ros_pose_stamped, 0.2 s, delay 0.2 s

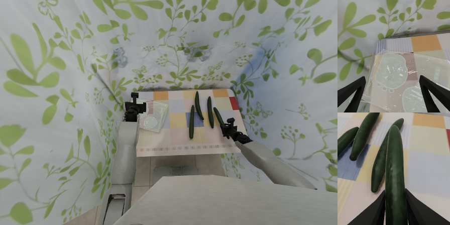R 452 -362 83, 74 16 -65, 21 -98 0, 31. L 589 279 228, 77 6 -64, -3 -99 -13, 89. Base. Camera 161 58 961, 43 0 -90, -3 -100 -1
right_pose: {position: {x: 0.4522, y: -0.3624, z: 0.0832}, orientation: {x: -0.905, y: -0.094, z: -0.413, w: 0.044}}
right_gripper: {position: 0.0307}
left_pose: {position: {x: 0.5892, y: 0.2790, z: 0.2275}, orientation: {x: -0.904, y: 0.041, z: -0.422, w: 0.054}}
left_gripper: {position: 0.0891}
base: {forward: 0.0000, left: 0.0000, turn_left: 0.000}

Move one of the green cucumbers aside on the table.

right_pose: {position: {x: 0.4668, y: -0.4132, z: 0.0873}, orientation: {x: -0.901, y: -0.109, z: -0.416, w: 0.054}}
right_gripper: {position: 0.0000}
left_gripper: {position: 0.0889}
base: {forward: -0.0003, left: -0.0003, turn_left: 0.000}
